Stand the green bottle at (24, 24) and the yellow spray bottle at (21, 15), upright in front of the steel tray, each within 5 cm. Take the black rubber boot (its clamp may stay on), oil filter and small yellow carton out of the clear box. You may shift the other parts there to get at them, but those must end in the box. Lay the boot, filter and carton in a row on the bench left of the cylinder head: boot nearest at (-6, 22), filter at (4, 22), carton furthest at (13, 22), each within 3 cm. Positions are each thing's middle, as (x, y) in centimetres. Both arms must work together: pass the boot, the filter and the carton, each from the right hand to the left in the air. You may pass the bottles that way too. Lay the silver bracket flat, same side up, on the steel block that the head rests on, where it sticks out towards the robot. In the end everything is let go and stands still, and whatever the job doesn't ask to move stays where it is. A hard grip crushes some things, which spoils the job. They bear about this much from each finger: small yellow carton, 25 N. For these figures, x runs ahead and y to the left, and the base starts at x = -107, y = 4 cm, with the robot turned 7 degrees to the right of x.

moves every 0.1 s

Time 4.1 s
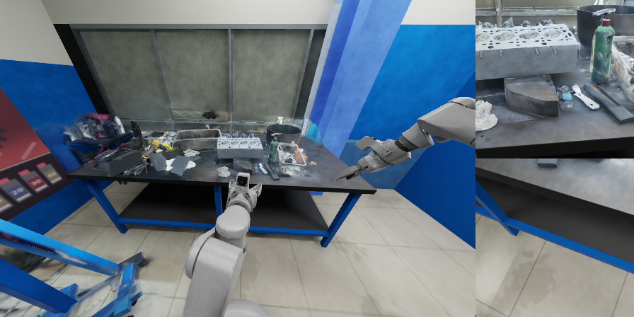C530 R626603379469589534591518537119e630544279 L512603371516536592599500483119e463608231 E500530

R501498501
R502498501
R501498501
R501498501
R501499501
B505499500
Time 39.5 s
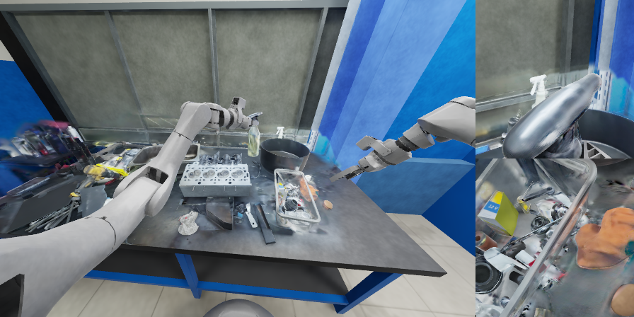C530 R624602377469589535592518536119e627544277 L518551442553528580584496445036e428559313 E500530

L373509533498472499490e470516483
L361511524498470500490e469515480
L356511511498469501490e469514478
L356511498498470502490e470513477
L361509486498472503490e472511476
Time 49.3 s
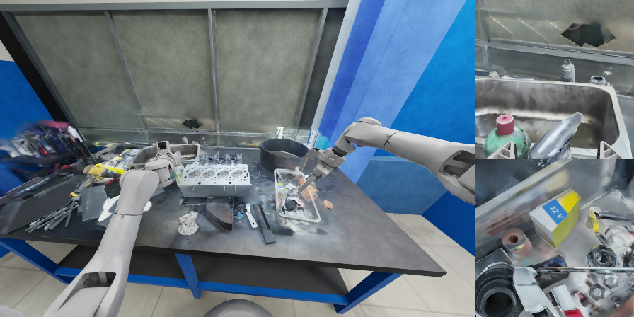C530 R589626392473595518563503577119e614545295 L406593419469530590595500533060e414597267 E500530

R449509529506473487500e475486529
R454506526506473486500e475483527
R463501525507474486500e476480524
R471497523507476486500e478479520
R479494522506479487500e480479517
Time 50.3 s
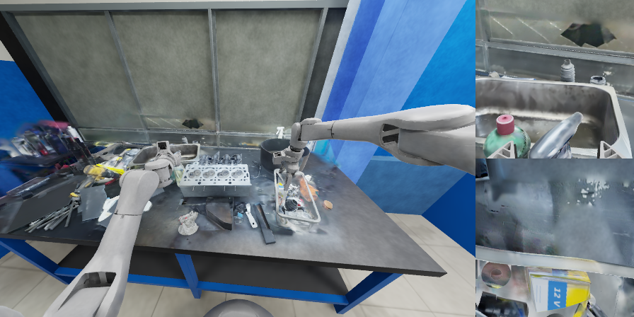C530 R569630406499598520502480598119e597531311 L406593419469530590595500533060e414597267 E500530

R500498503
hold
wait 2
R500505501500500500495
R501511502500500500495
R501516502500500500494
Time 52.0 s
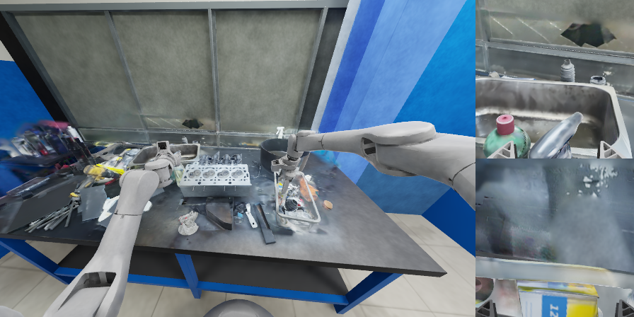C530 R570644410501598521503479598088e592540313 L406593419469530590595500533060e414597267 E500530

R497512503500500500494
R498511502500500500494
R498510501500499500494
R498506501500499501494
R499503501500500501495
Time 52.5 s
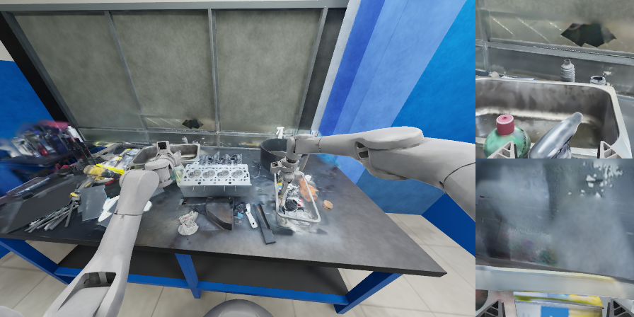C530 R570648411501598521502479598077e590543314 L406593419469530590595500533060e414597267 E500530

R499502501500500500494
R498502500
R498502499
R499502499
R499502500500500500495
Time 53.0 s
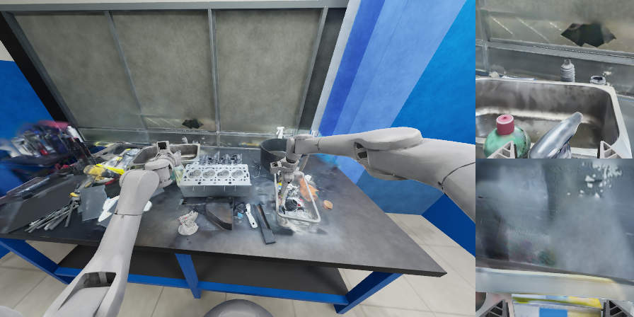C530 R569648411501598521502479598070e590543314 L406593419469530590595500533060e414597267 E500530

R500502500500500500495
hold
hold
R500502500500500500495
R500502500500500500495
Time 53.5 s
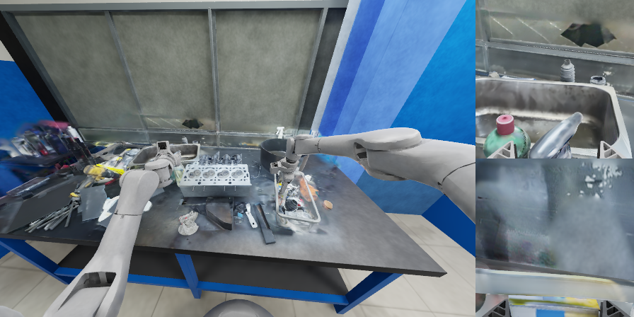C530 R569648411500598521502479598066e589544314 L406593419469530590595500533060e414597267 E500530

R500502500500500500494
R500502500500500500507
R500491500
R500480499
R501468500
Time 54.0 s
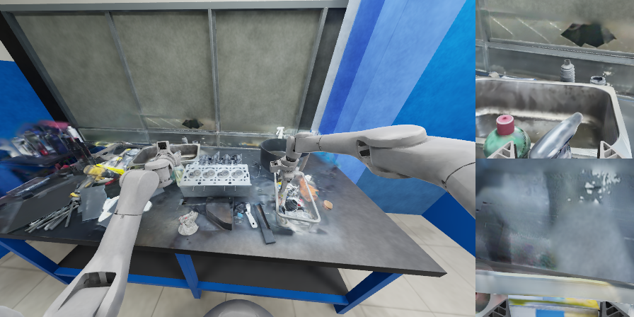C530 R568646411500598520501480598066e590542314 L406593419469530590595500533060e414597267 E500530

R503463502
R504454500
R505447498
R505442499
R504442499
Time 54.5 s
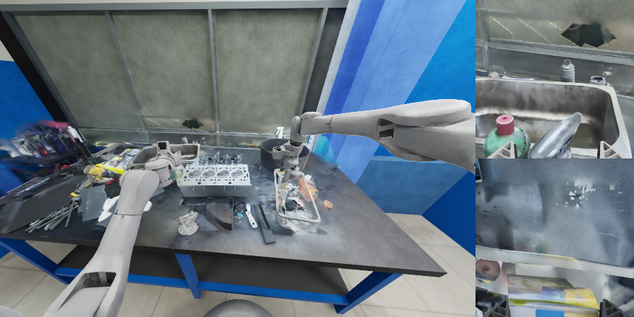C530 R568621409500598520501480598066e595528313 L406593419469530590595500533060e414597267 E500530

R504442498
R504442498
R504464500e501475497
R503485502e500485498
R498494502
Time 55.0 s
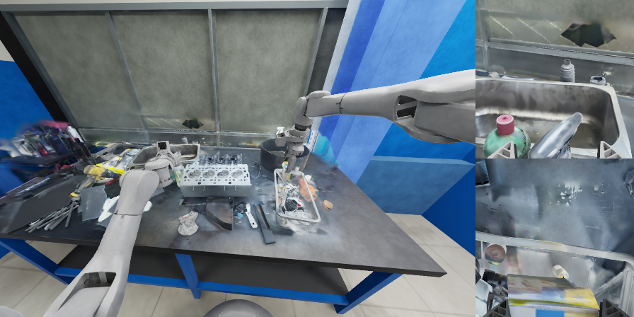C530 R570605408501598520502480598066e596518311 L406593419469530590595500533060e414597267 E500530

R498496502
hold
hold
hold
hold
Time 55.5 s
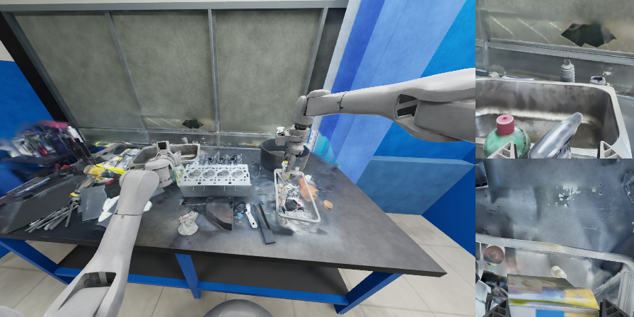C530 R569604409501598521502479598066e596517311 L406593419469530590595500533060e414597267 E500530

hold
R497499501501498500500e501499499
R489496505503491498500e502497499
R476492508506481495500e502494498
R463487510510472493500e503491497
R447484506511464492500e504488496
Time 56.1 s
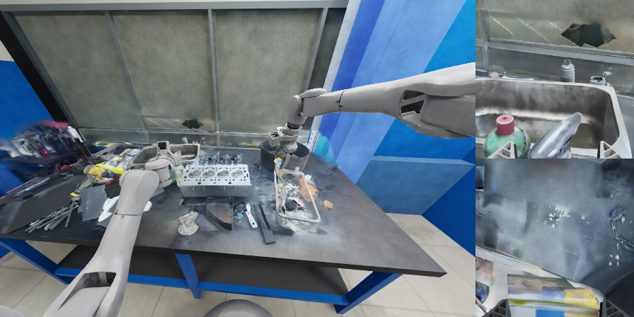C530 R557600412499595531471470591066e597515310 L406593419469530590595500533060e414597267 E500530

R434483496512458492500e504487495
R422484481512453492500e504485494
R417487462510450492500e504485494
R418492444508449491500e503485494
R426498428507450491500e503485493
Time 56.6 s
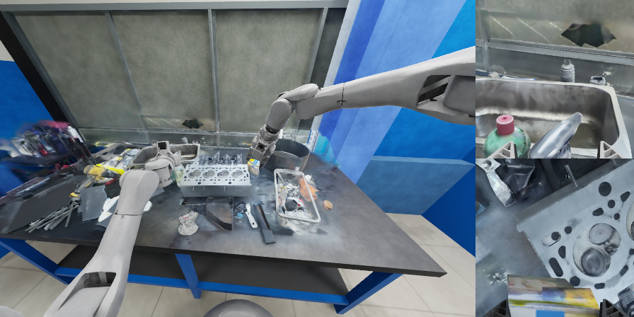C530 R517595395481590540410467530066e599508308 L406593419469530590595500533060e414597267 E500530

R438503416505451492500e504485492
R456507412503455491500e504487493
R475511416501461491500e503489494
R487511428501468492500e503490494
R496508446501476494500e503492495
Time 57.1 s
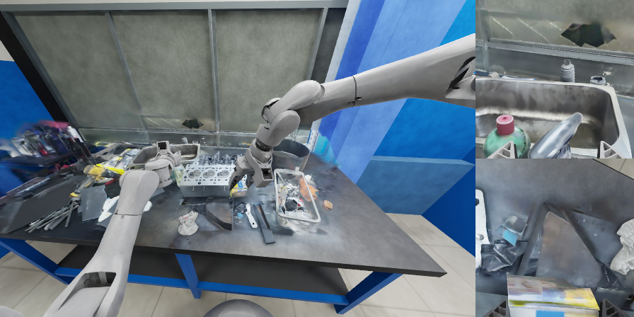C530 R499599355470592524409480463066e600502305 L406593419469530590595500533060e414597267 E500530

R501505468500486496500e502496497
R502502489500495498500e501499499
hold
hold
hold
hold
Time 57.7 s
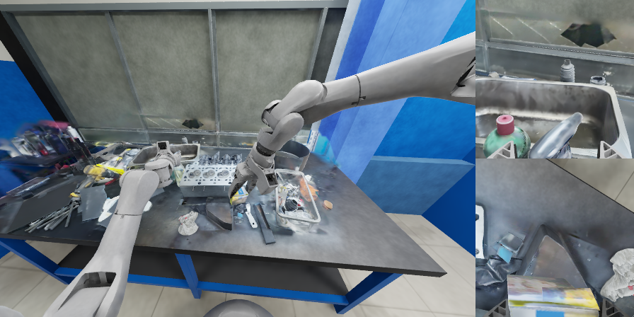C530 R500601349471593521412482456066e600501304 L406593419469530590595500533060e414597267 E500530

hold
L499500500501501500500e498500497
L497502498502502500500e493500489
L492504494503504501500e486498480
L493504491504507503500e479496470
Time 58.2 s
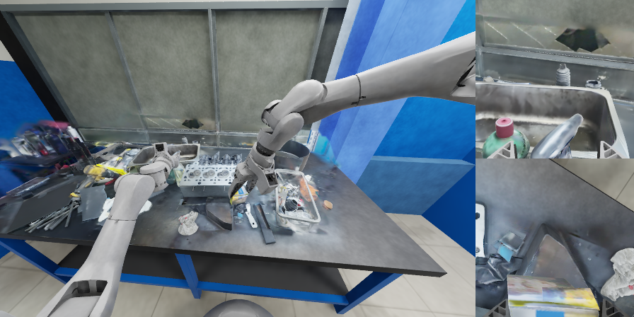C530 R500600350471593522412483456066e600501304 L405593418473526593596499528060e410596261 E500530

L497504488505510505500e473492462
L504502484505514507500e469487457
L514500479505518509500e467480454
L528498474505522510500e466473454
L545498467505526512500e466466456
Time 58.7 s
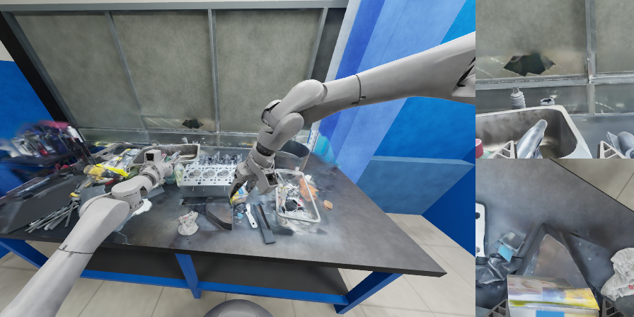C530 R500600350471593522412483456066e600501304 L413591409500514599599510498060e395587242 E500530

L563501459504530513500e468460461
L578506449502533513500e470456468
L587512439500536513500e474454476
L593517428499537512500e477454484
L590521419498537511500e481455491
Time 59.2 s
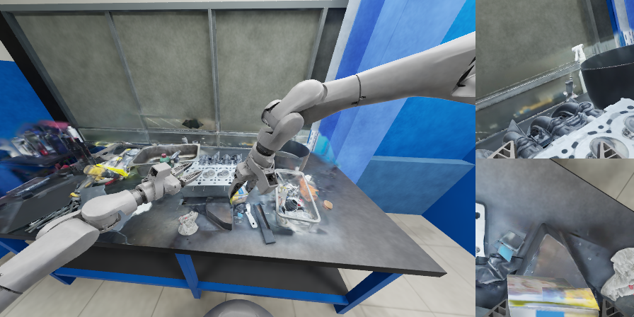C530 R500600350471593522412483456066e600501304 L454593380554516582577530443060e382567229 E500530

L583523414497536509500e485459497
L569522417496532508500e489466501
L555518425497527506500e492472503
L539514440498520504500e495479504
L522509462498512502500e497487503
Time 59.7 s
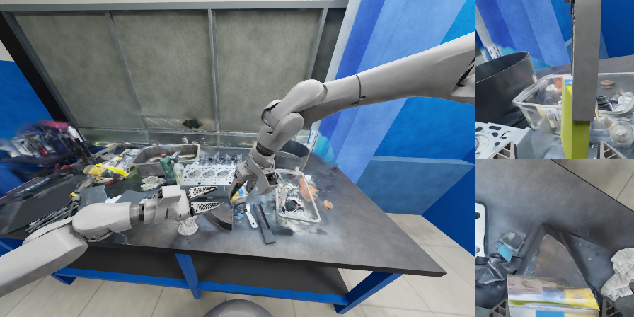C530 R500600350471593522412483456066e600501304 L481600347582525551542533416060e377553229 E500530

L510505482499506501500e499494501
L503502494
L501501497
L501501498
L500501498
L500501498
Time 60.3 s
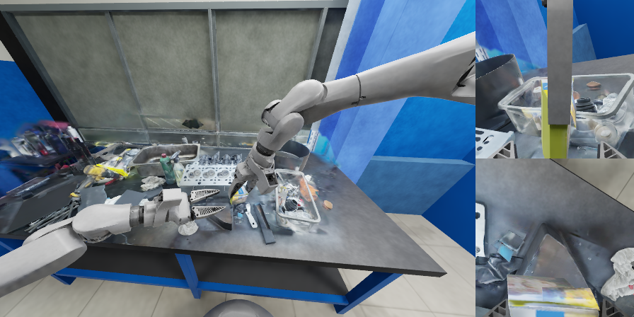C530 R500600350471593522412483456066e600501304 L484601343584526547538532413060e377551230 E500530

hold
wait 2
R495498497
R490495495
R489495492
R489495492
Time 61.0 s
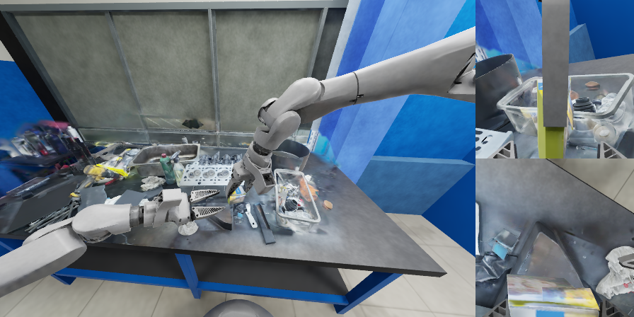C530 R497599349471593522412483456066e599500305 L484601343585526546538532413060e377551230 E500530

R488494491
R490494493
R490495493
R488495492
R491496493
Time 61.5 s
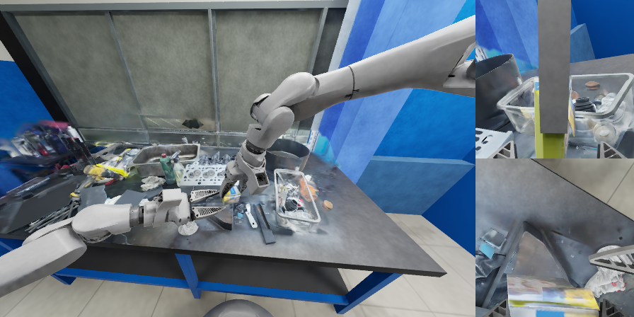C530 R492597346471593522412483456066e595498306 L484601343585526546538532413060e377551230 E500530

R491497493 L500500500500500500495
R488496492 L500500500500500500495
R487495491 L500500500500500500495
R487496491
R487496491
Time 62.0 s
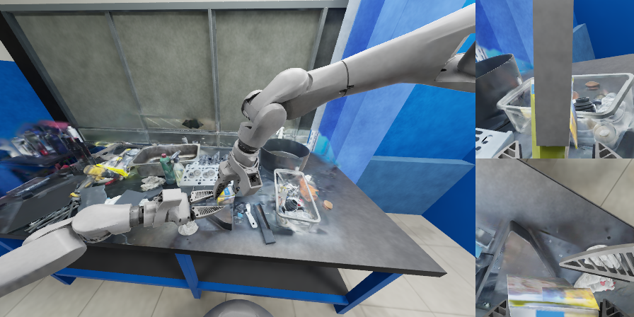C530 R487595343471593522412483456066e591496307 L484601343585526546538532413053e377551230 E500530

R487496491
R489497492
R491497493
R495498495 L500500500500500500495
R498499497 L500500500500500500495
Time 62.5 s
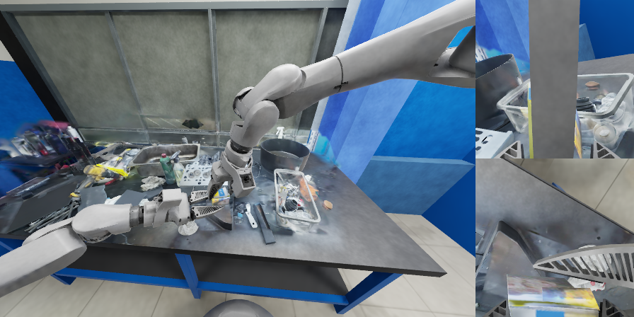C530 R482594340471593522412483456066e587494308 L484601343585526546538532413049e377551230 E500530

R499499498 L500500500500500500495
R499499497 L500500500500500500495
R499499497 L500500500500500500495
L500500500500500500495
L500500500500500500495
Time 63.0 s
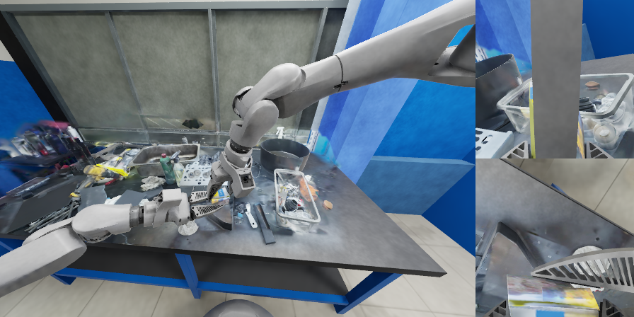C530 R482593340471593522412483456066e587494308 L484601343585526546538532413039e377551230 E500530

R499500499 L500500500500500500495
L500500500500500500495
L501500500500500500495
R499499500 L501500500500500500495
L501500500500500500495
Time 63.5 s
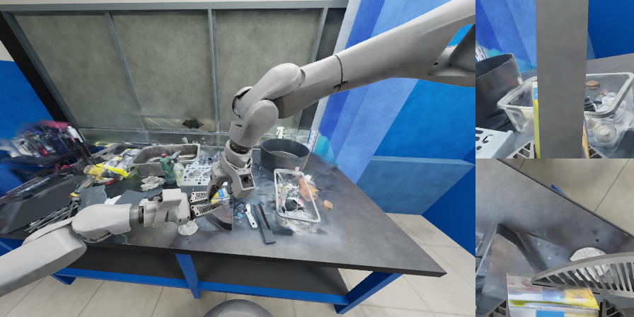C530 R482593339471593522412483456066e587494308 L483601343584527547538532413031e377551230 E500530

R498499500 L501500500500500500495
R498499500 L500500500500500500495
L501500500500500500508
hold
R498499499500500501525
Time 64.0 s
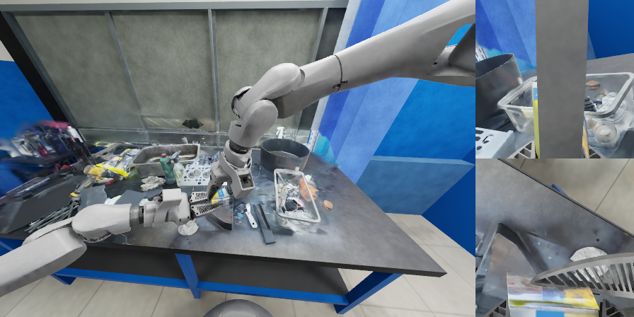C530 R481593339471593522412483456071e587494308 L483601343584527547538533413029e377551230 E500530

R499499499500500501525
R500500499500499500514
hold
hold
hold
R503495499
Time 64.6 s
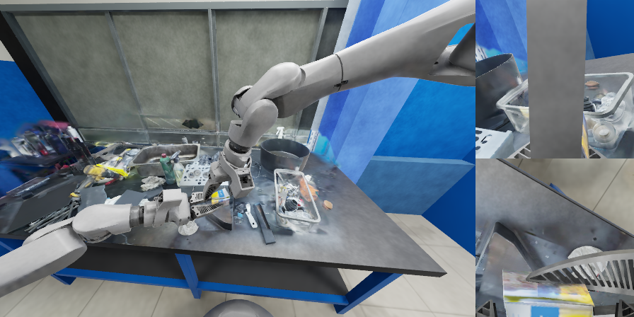C530 R481593339470593522412482455089e587493308 L484601343584527546537532413029e377551230 E500530

R504489498
R504485497
R505486496
R506486496
R505490497
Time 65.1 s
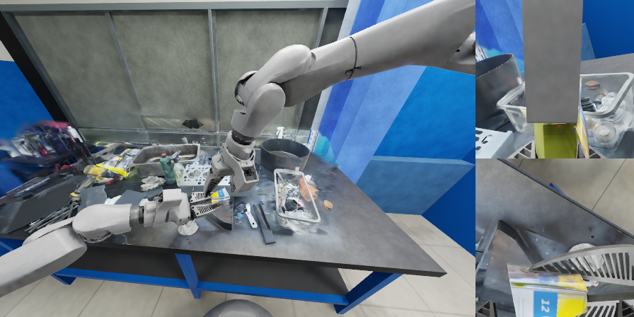C530 R483586338470593522412482455089e589490305 L484601343584527546538532413029e377551229 E500530

R505476497 L497489499
R506461495 L495478497
R506451498501501500495 L495475494
R507450498501501500495 L495477493
R505470500500500500495 L497487495
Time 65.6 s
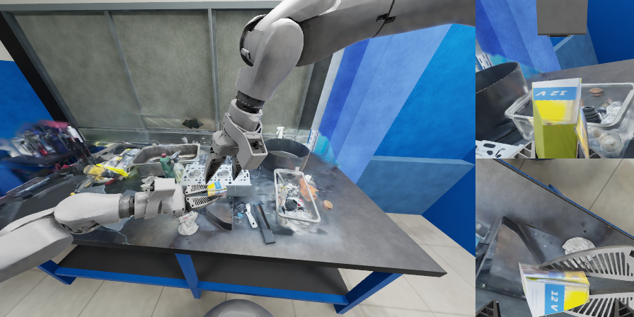C530 R485568335470593522412482455084e591483300 L481590342584527547537534414029e377549225 E500530

R502489502500500500495 L499498496
R501499500500500500495 L500500498
L500499498
hold
hold
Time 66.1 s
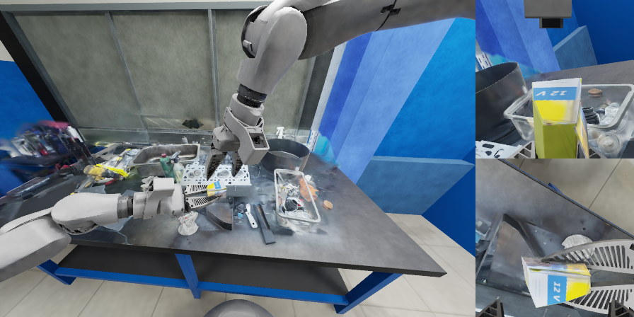C530 R485566336470593522412482455079e591483300 L481590342584527547537533413029e377549224 E500530

hold
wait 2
L493501508500497500500e501502499
L474503528501491499500e502509499
L445506556502482497500e504518499
L416511578503473496500e507528500
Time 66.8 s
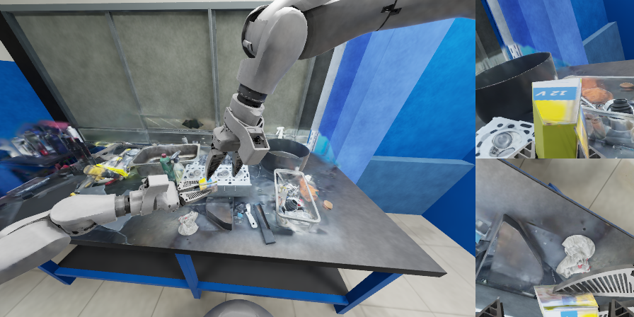C530 R485566336470593522412482455079e591483300 L467593356576524560553532421029e378554224 E500530

L393515587503467494500e510536503
L378523587502464492500e513542509
L371534581500462491500e517546516
L375545571499463490500e520548524
L390556560497465489500e524547533
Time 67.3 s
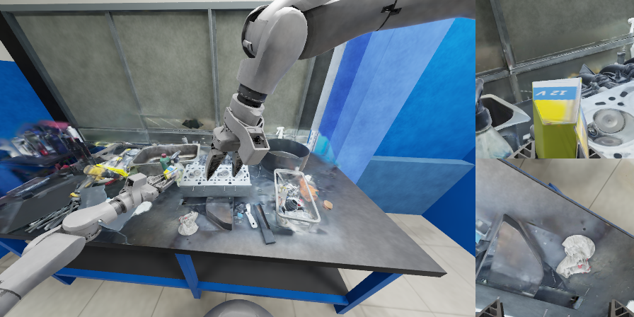C530 R485566336470593522412482455079e591483300 L413609392534518592590521463029e385573229 E500530

L412564551496469488500e526543540
L438568544495473489500e527536545
L461565539494478491500e527529547
L482556534494483493500e525521545
L495545529494488495500e522514540
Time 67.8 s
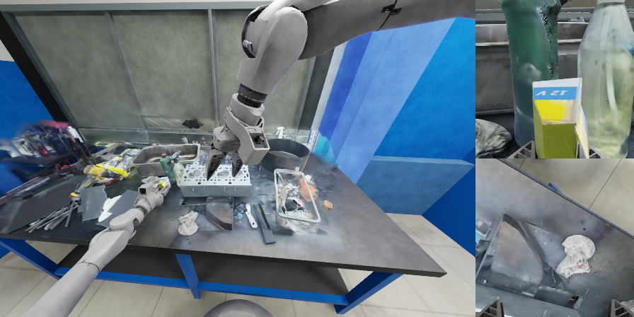C530 R485566336470593522412482455079e591483300 L385647413494527596600502506029e398590250 E500530

L501531523495492497500e517509532
L503517515497495498500e511504520
L501506507e505501509
L499501503
hold
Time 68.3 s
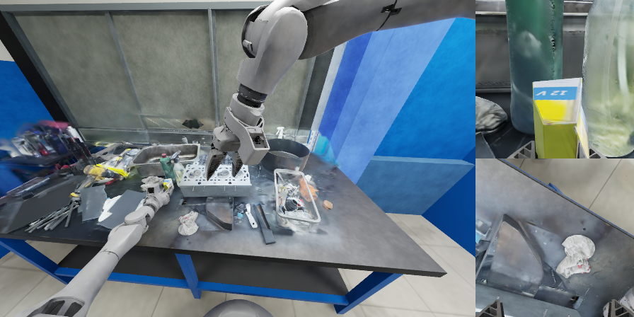C530 R485566336470593522412482455079e591483300 L387654418489531594599499512029e403592258 E500530

hold
hold
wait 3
L500501500
L500502500
L500503500
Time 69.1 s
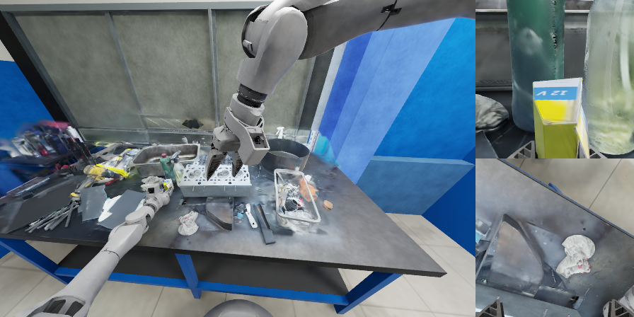C530 R485566336470593522412482455079e591483300 L386655418488532594599500512029e403592259 E500530

L500502500
L500500500
L501500501
L501501501
L502502501
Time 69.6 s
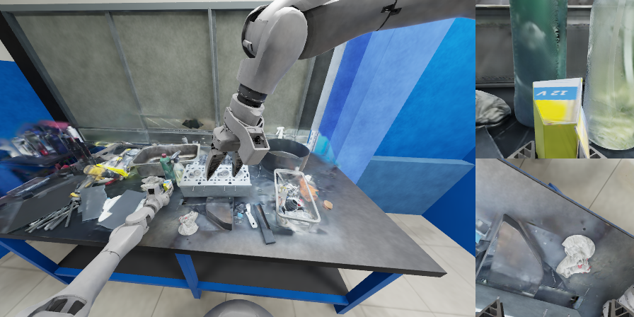C530 R485566336470593522412482455079e591483300 L386656417488532594599500513029e403593259 E500530

L502501501
L502500501
L501500501
L502501501
L502502501
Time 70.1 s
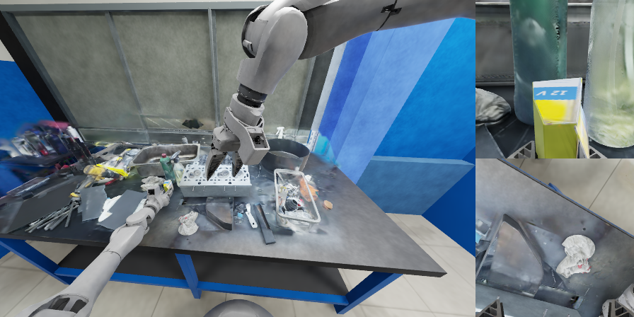C530 R485566336470593522412482455079e591483300 L386657418488532594599500513029e404593260 E500530

L502502500
L500500500
hold
hold
hold
L500500500500500500540
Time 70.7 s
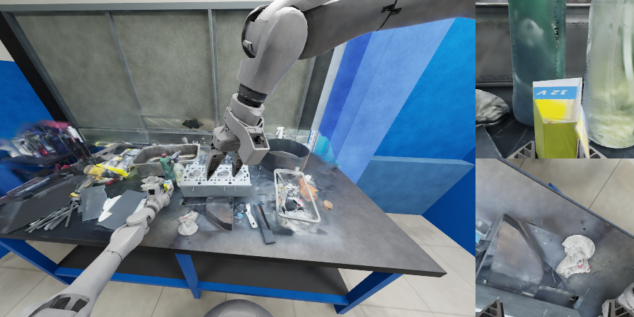C530 R485566336470593522412482455079e591483300 L386657418488531594599500512029e404593260 E500530

L500500500500500500540
L500500500500500500524
L500500500500500500506
hold
hold
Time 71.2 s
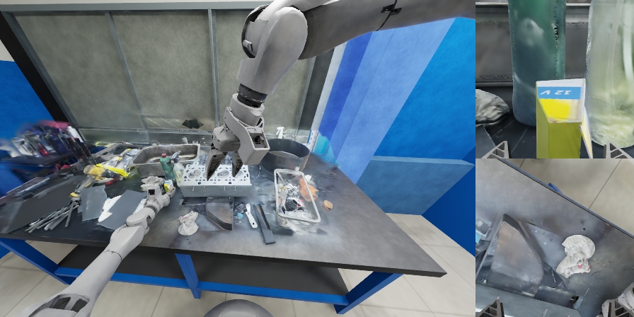C530 R485566336470593522412482455079e591483300 L386657418488531594599500512070e403592258 E500530

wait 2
L502484486
L503467472
L506463463
L508466461
L508466461
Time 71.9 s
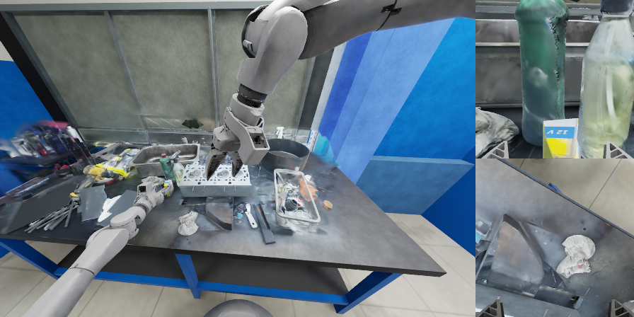C530 R485566336470593522412482455079e591483300 L387641406488530595599499513070e398590243 E500530

L508466461
L506483475
L505499490
L501503497
hold
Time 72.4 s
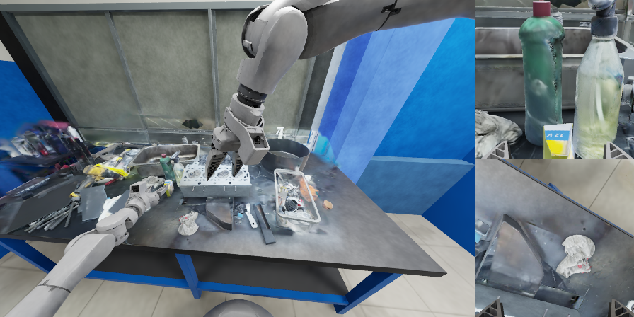C530 R485566336470593522412482455079e591483300 L388632397488531594599500512070e395587232 E500530

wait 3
R500501503499501500500e500501501
R501505512497503502500e501505503
R504512525494505505500e505511505
R510521536492507507500e508517507
R518527548491510508500e510522508
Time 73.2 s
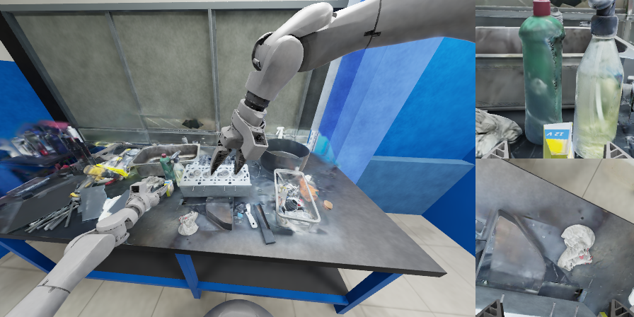C530 R486569345465592518411474463079e593486301 L388632397488531594599500512070e395587232 E500530

R529535555489512509500e511526509
R544545559489514508500e513529508
R560553557489515507500e515531507
R575560551489516506500e515531505
R588565541490517504500e516531502
